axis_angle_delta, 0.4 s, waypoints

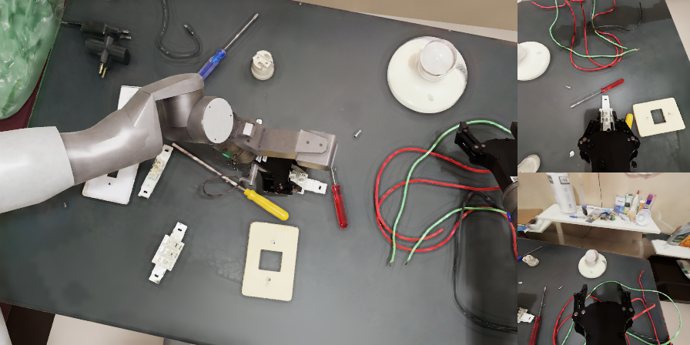R 465 -280 153, 79 13 -60, 15 -99 -1, 70. L 381 -10 40, -7 -57 -82, -99 13 -1, 26. Camera 149 21 986, 24 3 -97, 14 -99 0

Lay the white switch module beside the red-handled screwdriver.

right position: 0.0 0.0 0.0; rotation: -0.92 -0.33 -0.20 0.1
left position: -0.1 0.0 -0.2; rotation: -0.77 0.57 0.29 0.2; gripper: 1.6
